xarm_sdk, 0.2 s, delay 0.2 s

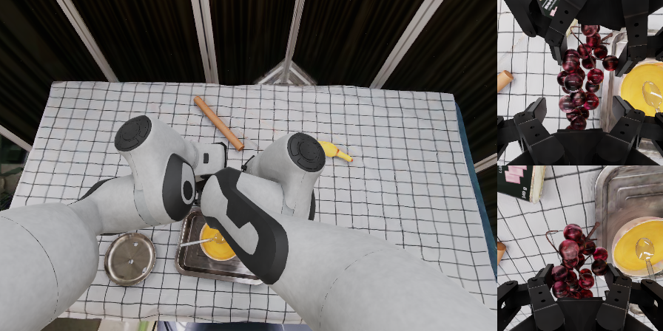R 461 -6 130, 7 34 -94, -98 19 0, 60. L 474 49 129, 5 -33 -94, -100 -3 -4, 78. Camera 250 -26 858, 36 0 -93, 4 -100 2
right.set_servo_cartesian([460.7, -6.1, 129.8, -179.9, 20.1, -100.8])
right.set_gripper_position(596)
left.set_servo_cartesian([474.1, 49.2, 128.7, -177.7, -19.5, -88.9])
left.set_gripper_position(780)

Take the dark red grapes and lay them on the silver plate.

right.set_servo_cartesian([460.7, -6.0, 129.8, -179.9, 20.1, -100.8])
right.set_gripper_position(195)
left.set_servo_cartesian([475.2, 44.9, 117.9, -177.3, -19.6, -88.6])
left.set_gripper_position(379)
